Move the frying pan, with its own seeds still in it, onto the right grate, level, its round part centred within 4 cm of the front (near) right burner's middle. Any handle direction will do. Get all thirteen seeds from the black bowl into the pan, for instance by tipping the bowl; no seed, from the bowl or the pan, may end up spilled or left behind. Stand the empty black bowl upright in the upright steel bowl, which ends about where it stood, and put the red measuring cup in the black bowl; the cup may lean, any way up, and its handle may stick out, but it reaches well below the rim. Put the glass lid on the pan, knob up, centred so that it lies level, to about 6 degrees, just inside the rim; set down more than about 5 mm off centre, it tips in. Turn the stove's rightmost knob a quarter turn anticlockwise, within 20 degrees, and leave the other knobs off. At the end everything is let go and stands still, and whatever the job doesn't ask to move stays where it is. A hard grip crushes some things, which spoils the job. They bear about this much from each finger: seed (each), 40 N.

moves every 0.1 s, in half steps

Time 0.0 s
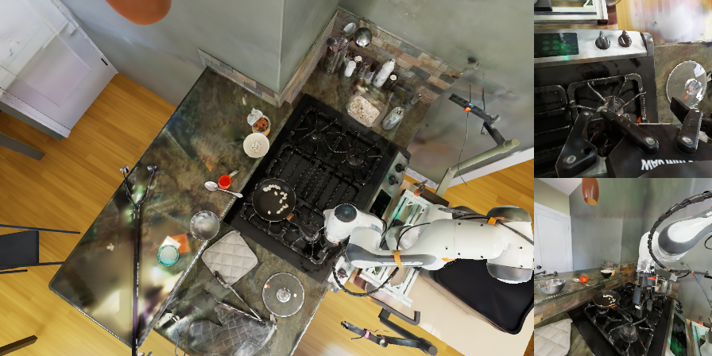C577 R566841256500595469437476426088e677735259

R491496511504500502460
R481494524505500505460
R462486548513498510460
R445480572519496512461
R420472601526494517470
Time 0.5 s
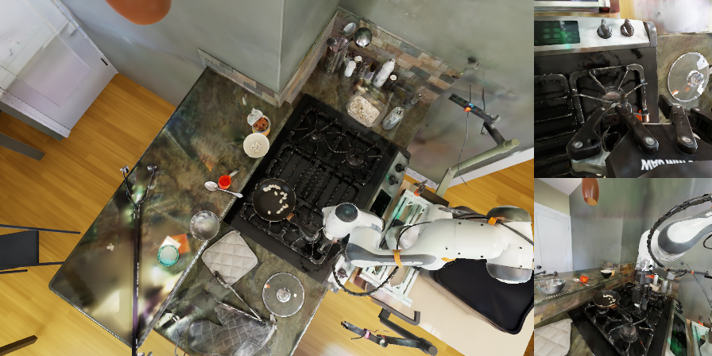C577 R562840262495597475438478424052e676735259

R403466621532494522480
R389464634535492524489
R383464641537492525500
R378464643537492525500
R376464642538490523500
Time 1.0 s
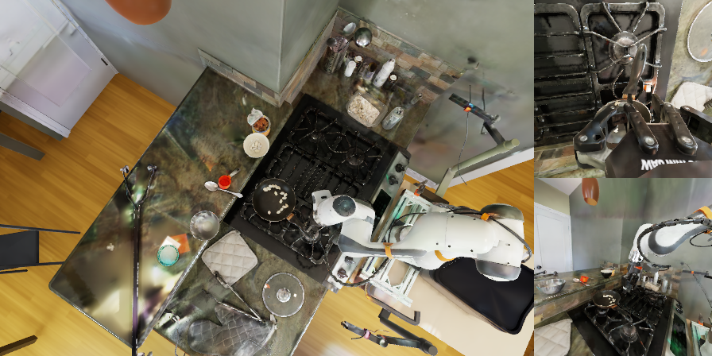C577 R543833286479598498443486419036e668734261

R374464642538490523500
R374464642538490523500
R372462642537490525500
R372462642539490525500
R373462640539492525500
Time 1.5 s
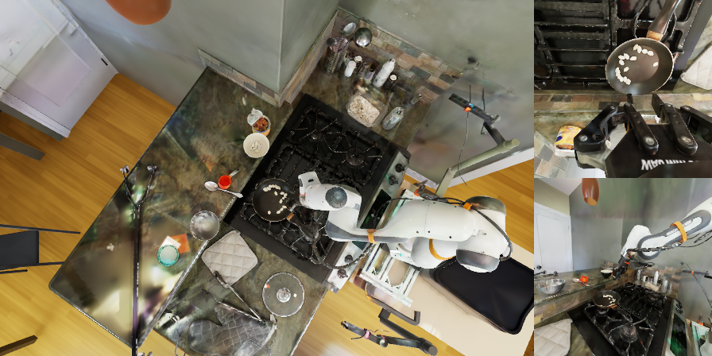C577 R523825312462590520449498414036e656735267

R371462640537494527500
R373464634535496526500
R374464632533496526500
R388468616527496523500
R399472603524496521500
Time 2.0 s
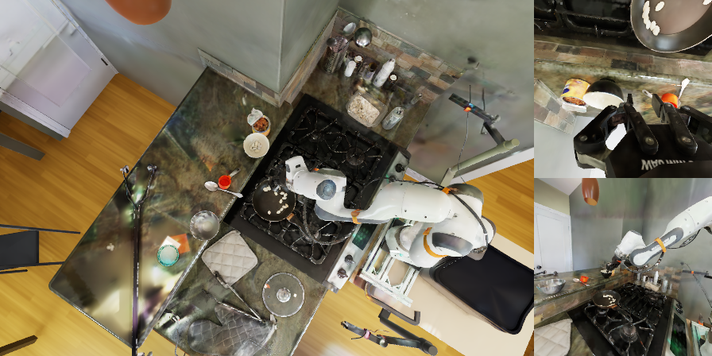C577 R504819335448577538452510413036e643738277

R420478581518498516500
R438480561515500512500
R457484539509500507500
R469486523505500505500
R478488512
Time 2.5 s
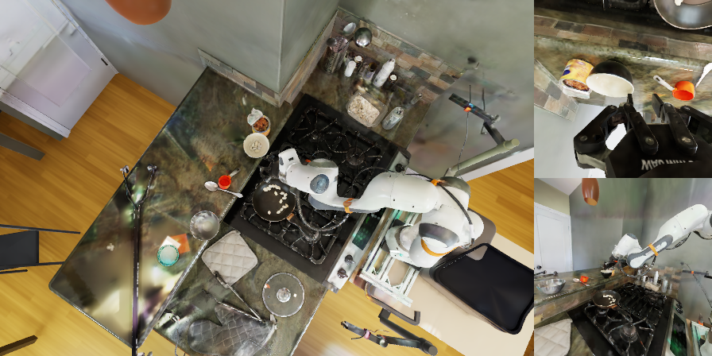C577 R496817344444571542452514413036e636741283

R485490508
R487492507
R487494507
R489496507
R491498505
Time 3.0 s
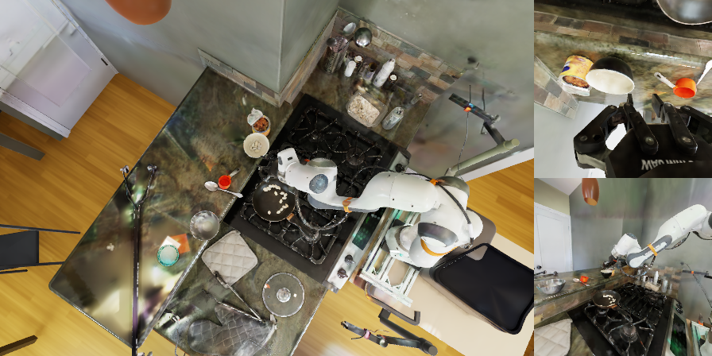C577 R495816345443571543452514413036e636741283

R496500504
hold
hold
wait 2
R495508505
R491516511
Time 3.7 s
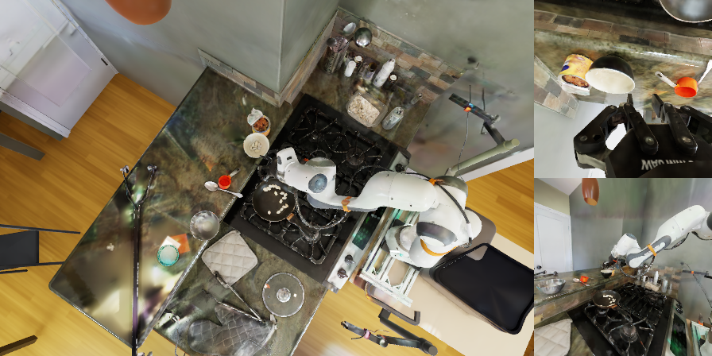C577 R494817345443570543452514413036e634742284

R477534523
R464548532
R455558539
R449562542
R447556538
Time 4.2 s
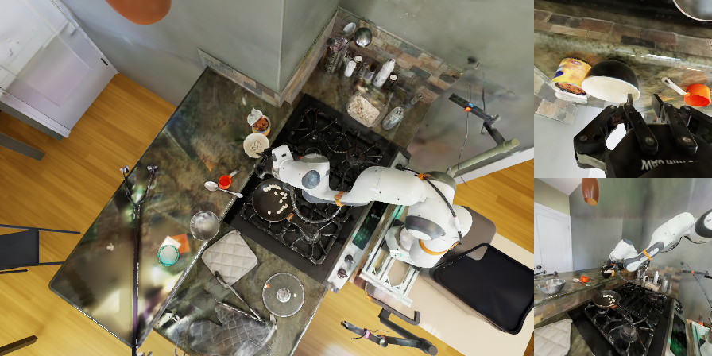C577 R489826351444571543452515413036e628746288

R450548534
R457536527
R463526522
R476512515
R485502510
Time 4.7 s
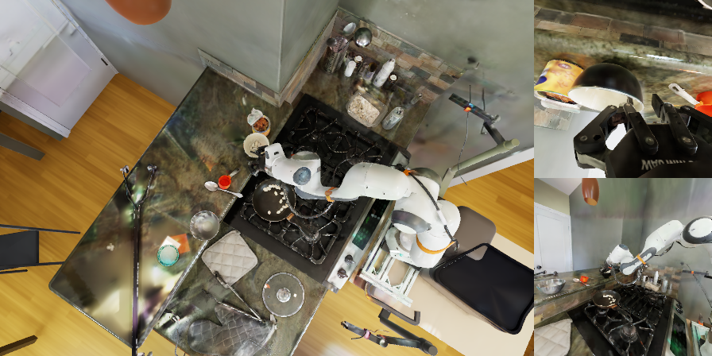C577 R483833355444571543452514413036e621751293

R491496507
R496494504
R498496504500502502464
R498498502500502502464
R500500502500502500466
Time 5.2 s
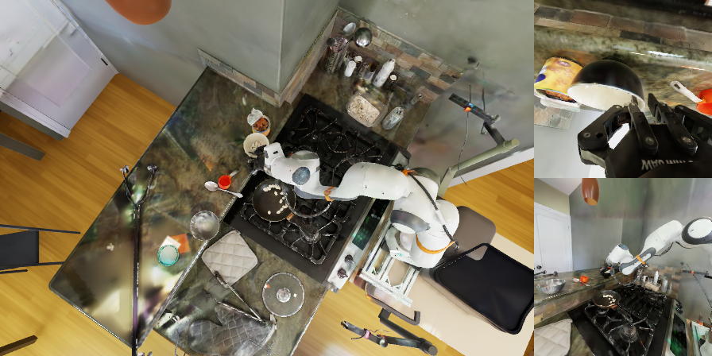C577 R483832355443570543452514414019e620752293

R500500500500500500476
R500490500500500500486
R500480500500500500494
R500464500500500500493
R502450500500500500493
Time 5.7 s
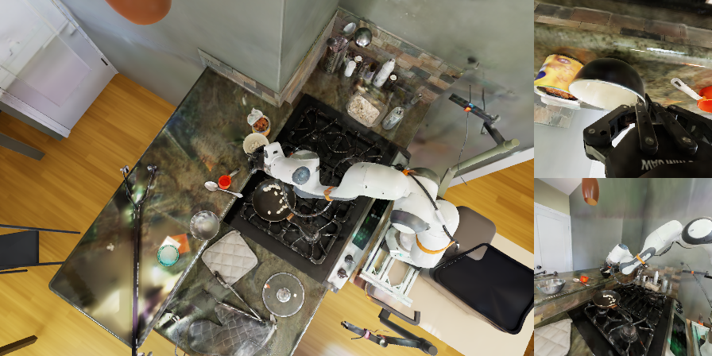C577 R482830356443569544451514414006e620752293

R504446498
R508448497
R513460495
R515470496
R514480498
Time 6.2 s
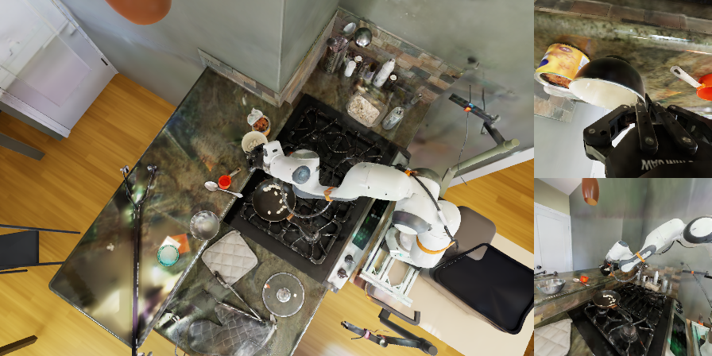C577 R481825356442568544451513414006e621751292

R514484498499498494494
R514486498499498494494
R513484495
R513484495
R510488497
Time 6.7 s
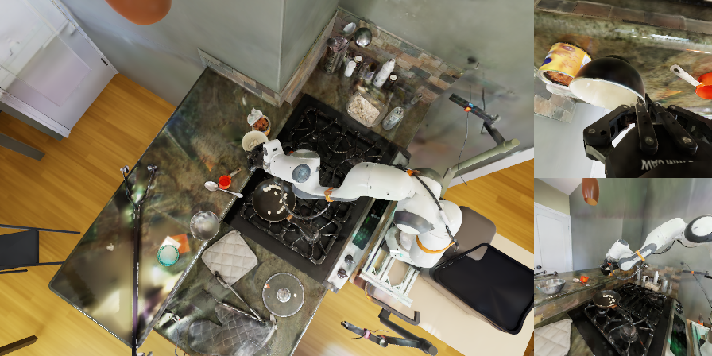C577 R482823356443570543451514414006e622750292

R508496497
R508502497
R506506497
R504506498
hold
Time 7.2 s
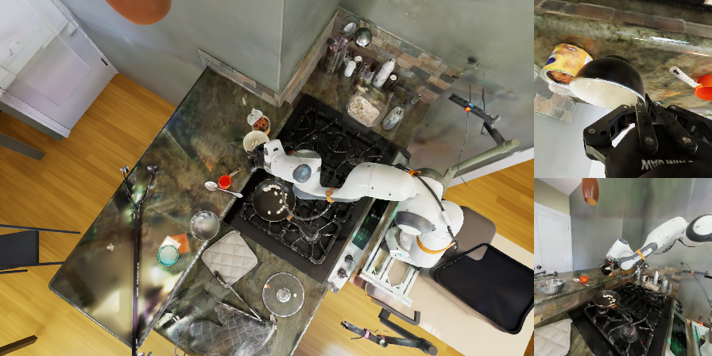C577 R483824355444571543452514414006e623750292

hold
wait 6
R500500486498504500494
R502500470496510500494
R506498436490518497494
R509498408487528494494
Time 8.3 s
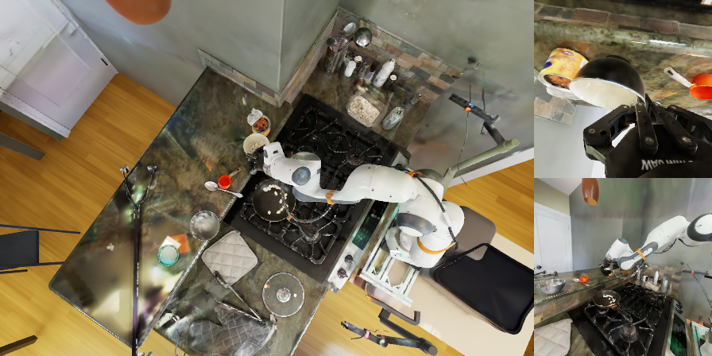C577 R483824351445572543449512415006e624749290

R516494379483536492494
R520492361481544490494
R525490354479548489494
R528492352479550489494
R527496358473552491494
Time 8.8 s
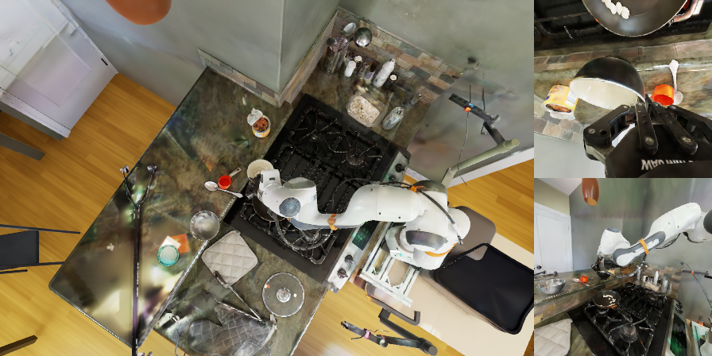C577 R486823323462581544431506428006e625745280

R522498366469554492494
R516508395460552495494
R509514423456552499494
R505524458451548504494
R502532482447546508494
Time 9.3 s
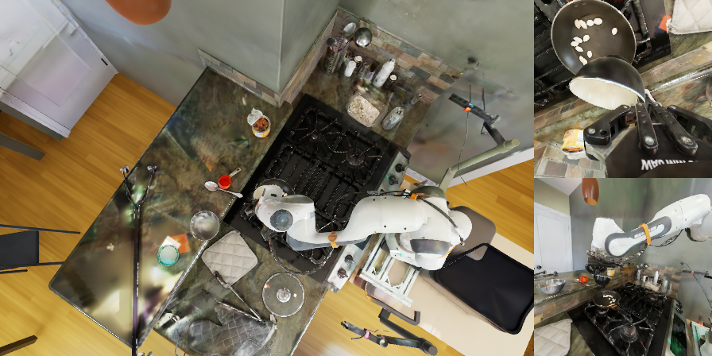C577 R490825303474592528414490450006e625745276

R501538494444544510494
R498540498444544510494
R496544496444544512494
R495544491442542511494
R497544492442540513494
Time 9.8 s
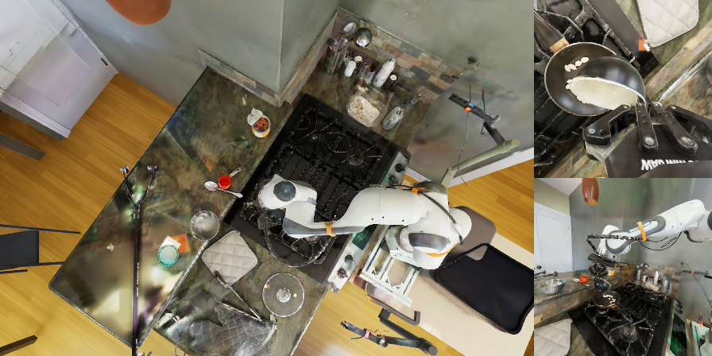C577 R492831302471596500406472481006e626745280

R500540496444536514494
R503536506446530516494
R506532515448526518494
R507528525449522522494
R510524531449520522494
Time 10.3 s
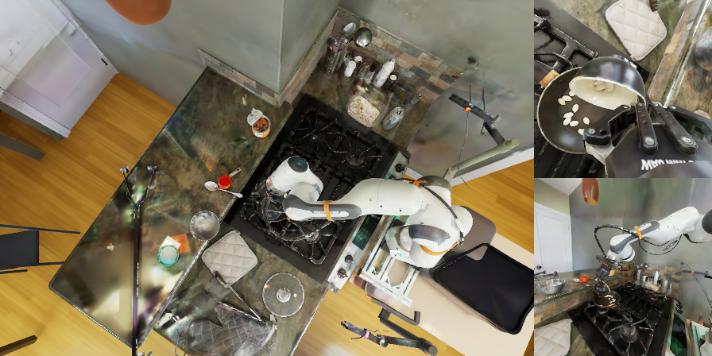C577 R493837303458586472409459509006e628745285

R512520534451518522494
R510518533453514523494
R509516529455510523494
R509516523455508523494
R508514519455504523494
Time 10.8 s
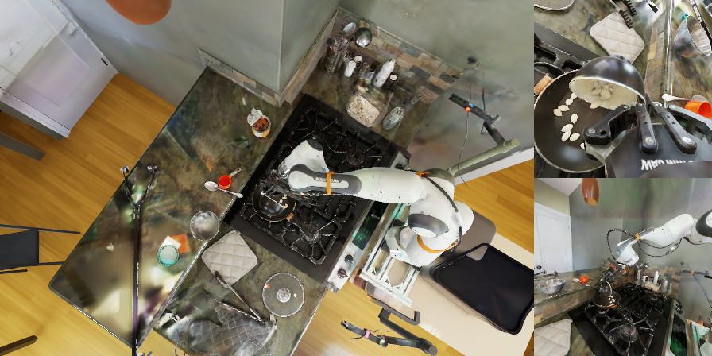C577 R497840310442568455418450528006e630746291

R508514519455502523494
R506512519457500521494
R506512519457500521494
R504510519457500521494
R504508519457500521494
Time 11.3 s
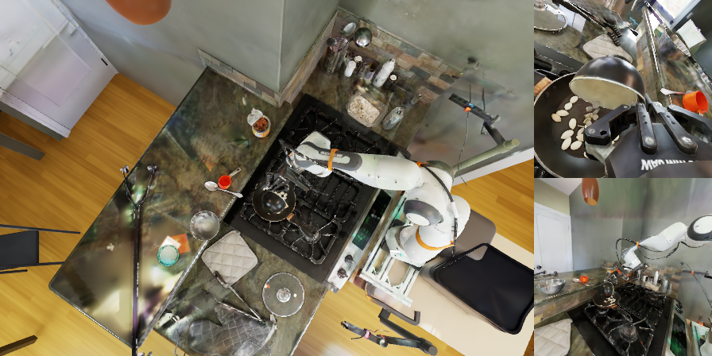C577 R500842315433547442426446541006e630749299

R500508514462498518494
R497506512468498514494
R491502507477498509494
R486496502483498504494
R484494498488498501494
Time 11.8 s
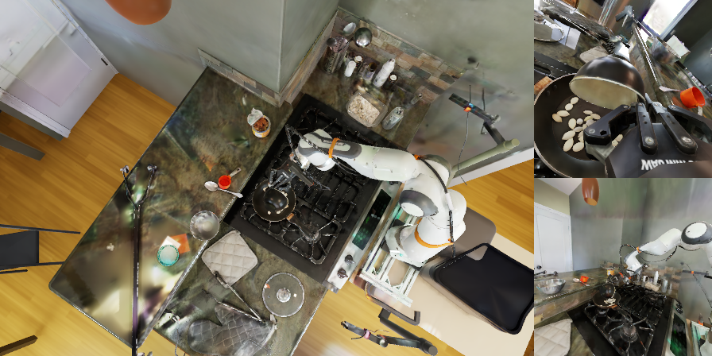C577 R502843317431535437430446547006e630752305

R484492496490498501494
R486494496490500499494
R490496499490500499494
R492498501490500499494
R494500501492500497494
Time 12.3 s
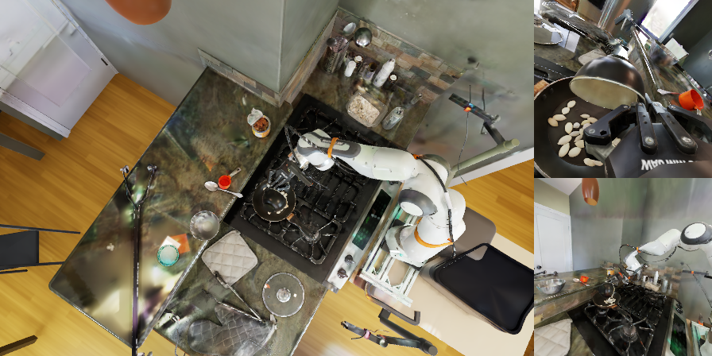C577 R501842316431532436431446548006e629753306

R496500502494500497494
hold
hold
hold
hold
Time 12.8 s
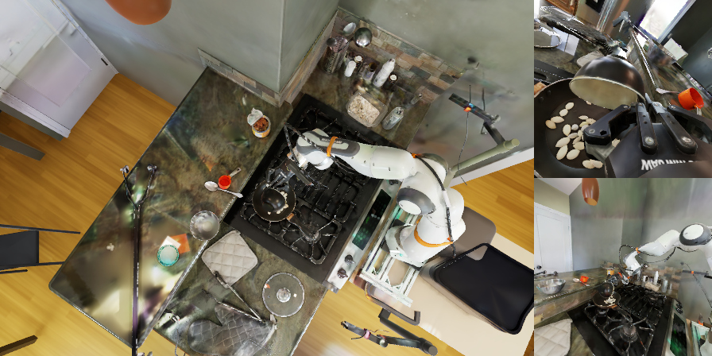C577 R500842317431531435430448550006e629754307

hold
R504502498
R504502498
R501496494506498497494
R497492488513496493494
R491482473528492487494
R486474462541490481494
R478462445555488474494
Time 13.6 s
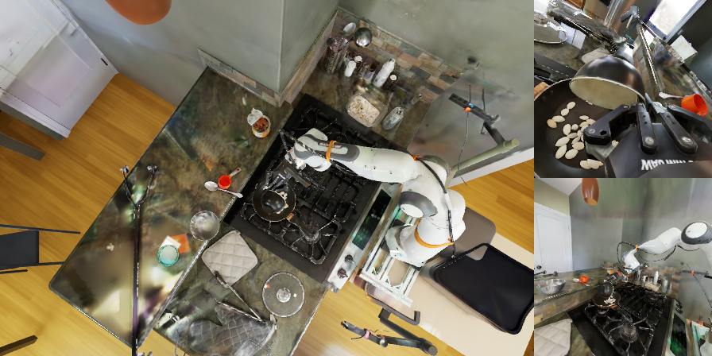C577 R498841313436541435425447541006e629752303

R472450434566486470494
R470442428574484469494
R468436430578484469494
R469438436580482473494
R468440444579482475494
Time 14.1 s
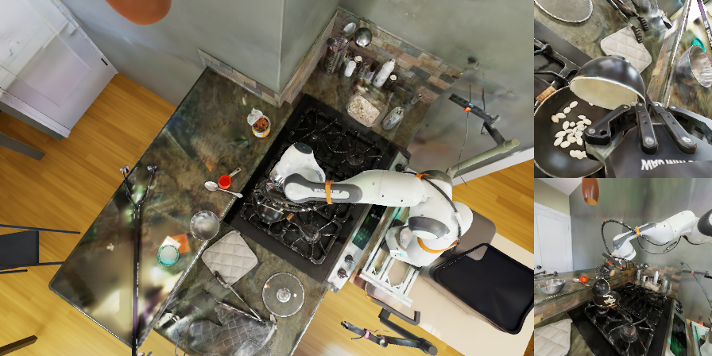C577 R493831298456578455411454506006e629745288

R467444454579476481494
R465446460576472487494
R464448464573464493494
R466450466571458496494
R465454470568452500494
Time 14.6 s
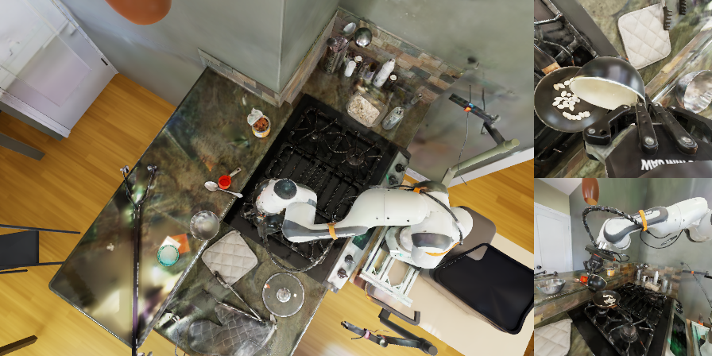C577 R488821288468594490411467468006e627744279

R465456474564448504494
R465460476562442505494
R464462478562438507494
R464462478562434507494
R463460475561430509494
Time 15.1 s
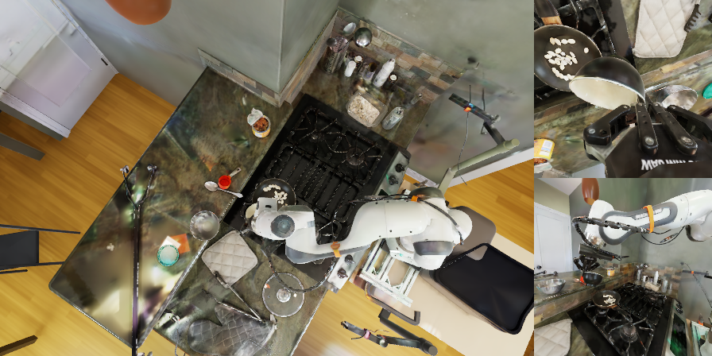C577 R483815282465592515428483433006e625744275

R447460474559428511494
R435460474559426513494
R400470480554422517494
R367482484548420518494
R336496491540422519494
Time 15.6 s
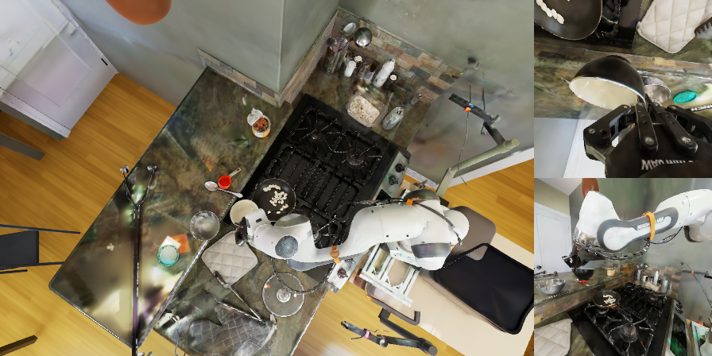C577 R470809279448582525461503408006e622747274

R313504496534426518494
R317508498526434517494
R327506496522442517494
R360502489518454514494
R389494483515462512494
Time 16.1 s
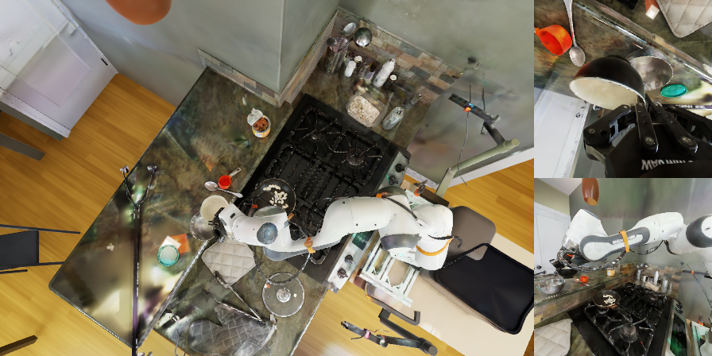C577 R446812281436576516490512401006e605761279

R424488479511472509494
R448484476509478509494
R465484476509482507494
R475486475509484505494
R479486473507486505494
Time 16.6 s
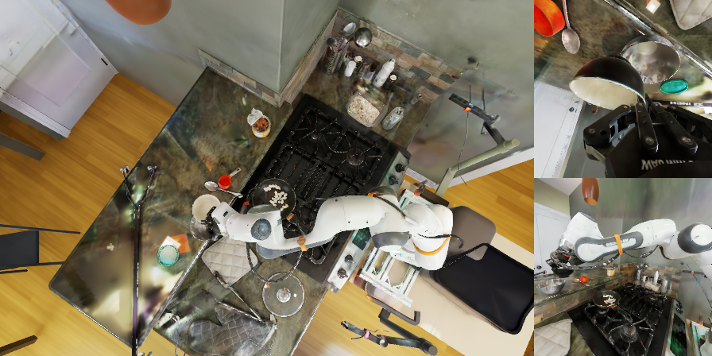C577 R440812282434574514495513401006e600767280

R481488474508486503494
R484492478508488503494
R488496486506492503494
R493500495504496502494
R498500504
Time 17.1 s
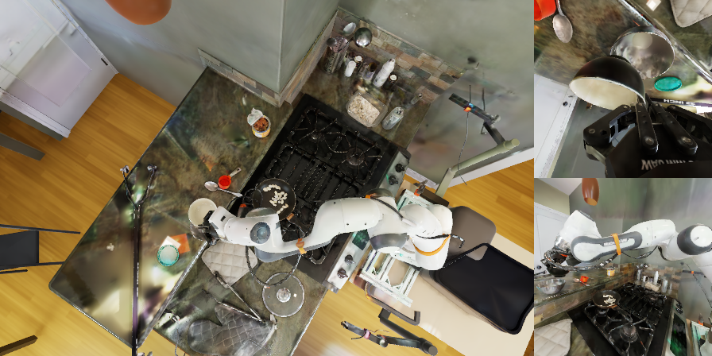C577 R438811278432572512500516401006e599768279

R501500508
R503500506
R504498502
hold
R504498498
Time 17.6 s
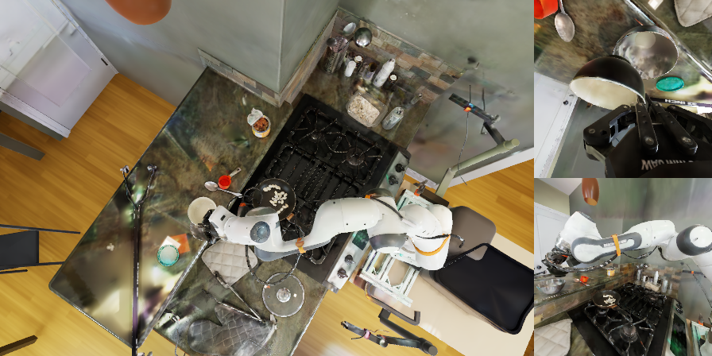C577 R437811279432572513500517401006e599768279

R504498498
R504498500
R504498500
R504498500
R503506488
R501514478
R499528456500500498494
R497542439
R495558439
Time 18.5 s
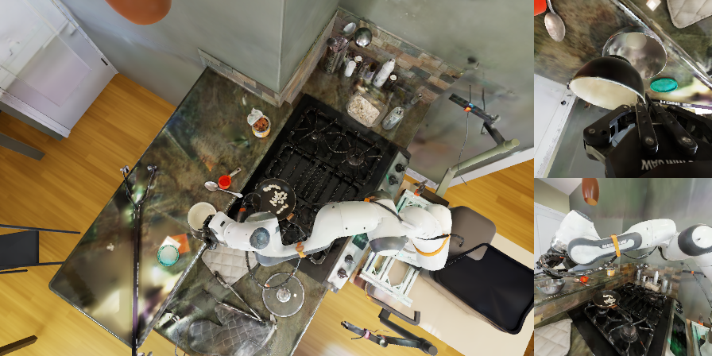C577 R437813272432572512501517402006e598769277

R492568445500502498494
R492574469
R491574489
R494564501
R495556507
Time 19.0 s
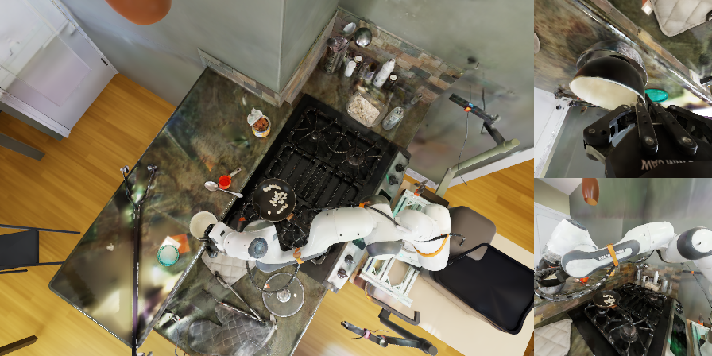C577 R437824266433574512501517401006e596772274

R497536506
R498522502
R498512500
R498508500
R498510500
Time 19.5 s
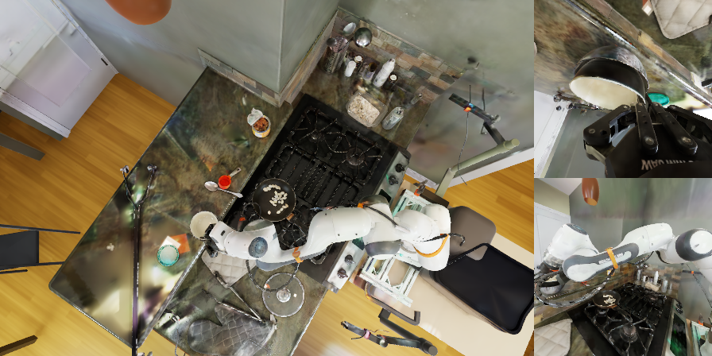C577 R437827267433573512501517401006e596772274

R498510502
R498510500
R498508500
R500506500
hold
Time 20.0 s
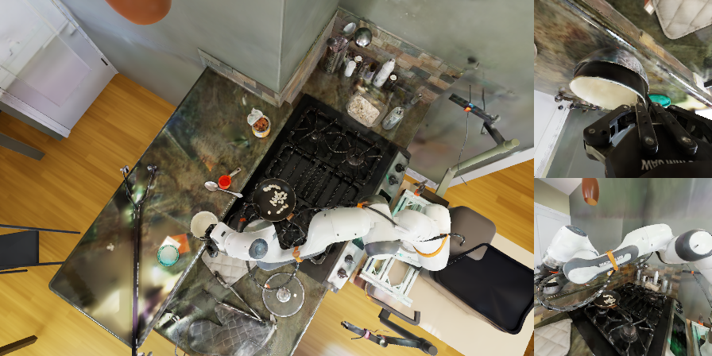C577 R436828267433573513500518402006e595773274

hold
hold
hold
R500498500500500500530
R500498500500500500530
R500500500500500500529
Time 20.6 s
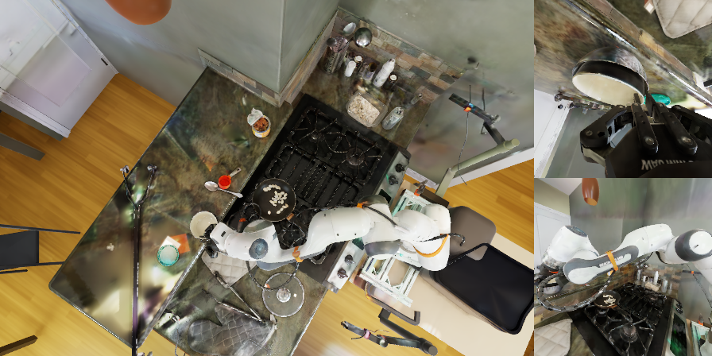C577 R436828267432572513500518402021e595773274

R502500502500500498520
R510490499500500498511
R518478498
R536452498
R555434496
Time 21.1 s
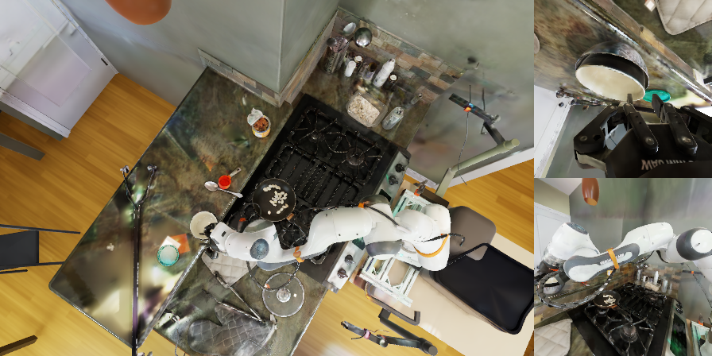C577 R437823267431571513500518402036e597771275

R574442537496490496540
R590458577493480493540
R592490622489470493540
R589516652489462495530
R582532657489458495521
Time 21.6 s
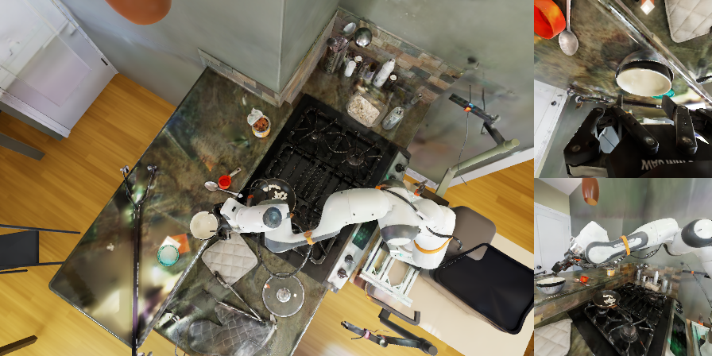C577 R448816286431573501512513402070e608761287

R575538650488456497512
R568534639486456498500
R559530632484454500500
R552530625482454500500
R542526620482454502500
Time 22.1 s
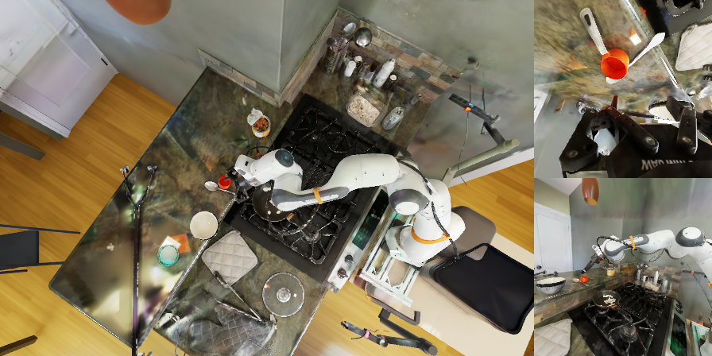C577 R461821315435574484532508406078e618762308

R528516602481460504500
R516510583481464506500
R506504551483470506500
R499500528485474506500
R491494505487482507500
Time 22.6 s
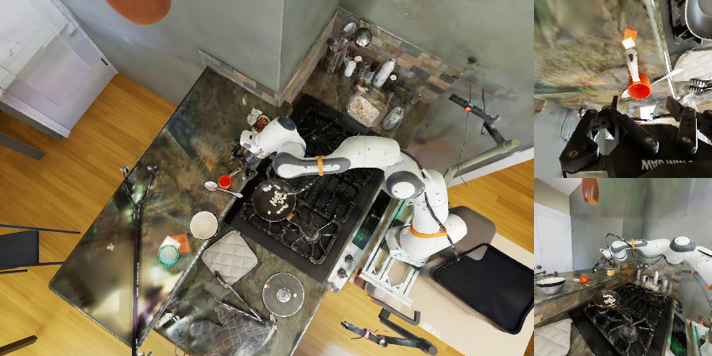C577 R467826336440574469548502412078e620772320

R489490491489486507500
R490490483491488505500
R492490479491490505500
R492490481494490503500
R492492481494492503500
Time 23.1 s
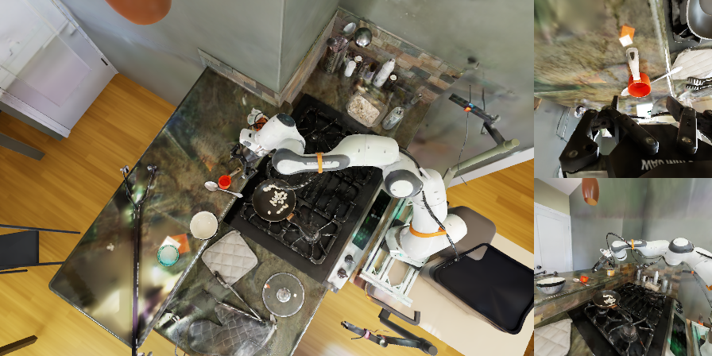C577 R467825335440572466551501414078e620774321

R493494487494494503500
R493498491496496504500
R496500496
hold
hold
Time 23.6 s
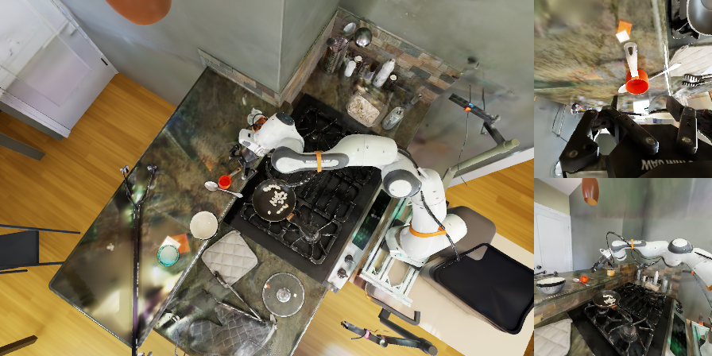C577 R466825334440570462553500415078e619776321

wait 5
R495510495500500502500
R487520490498500504500
R472538481495500507500
R461552473492500513500
R453558472492502513500
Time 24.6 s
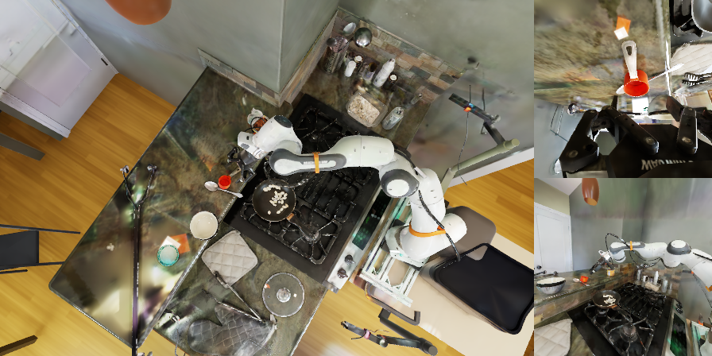C577 R463829331438568460554499416078e617778322

R453558474495502511500
R458550479497502508500
R462540483499502506500
R465532492501504506500
R468528498504504504500
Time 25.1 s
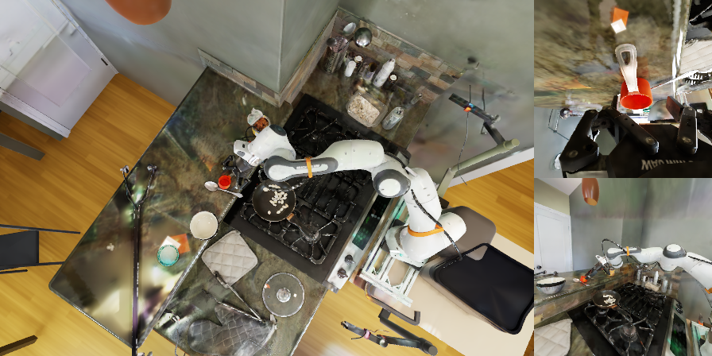C577 R457837325437564457554497416078e613785322

R475520505506504503500
R483514508506504503500
R486506512506504503500
R490504513506504503500
R490506513506504503460
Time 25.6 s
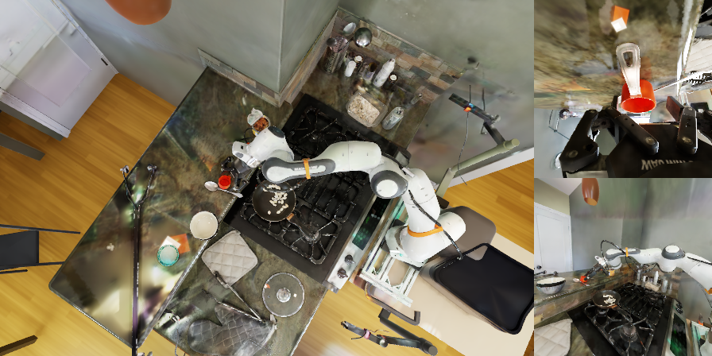C577 R456839325436564457554498416078e611786322

R491506511506504501460
R493508507504502500460
R495504505504502500460
R498488504502500500460
R500474504502500500460
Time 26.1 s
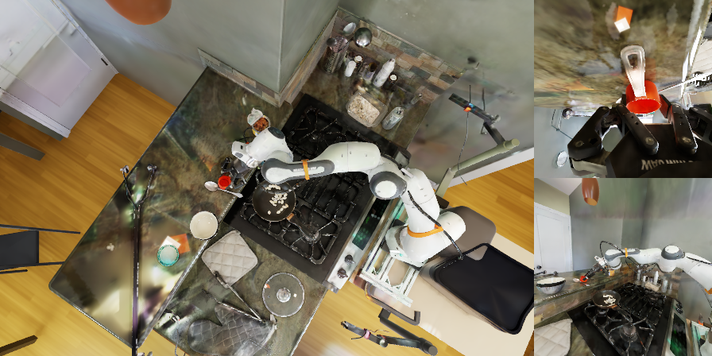C577 R454839326435564459553500415054e611786321

R502450502502500500460
R504430500500500498460
R508428497
R513434493
R513454489497498494490
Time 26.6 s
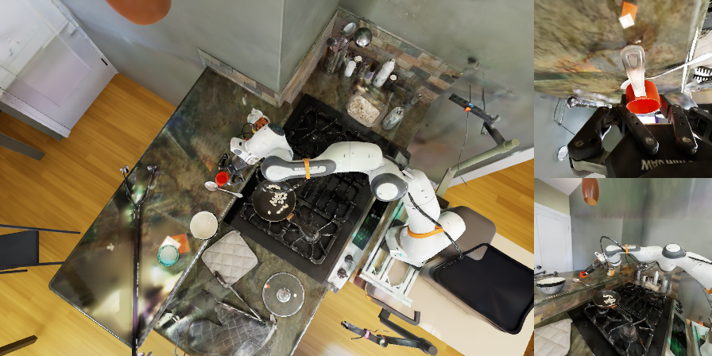C577 R453829327433563461553503415054e610784319

R513474489495500493490
R513486489495500493490
R513492489495500493490
R513494489495500493490
R513494489495500493490
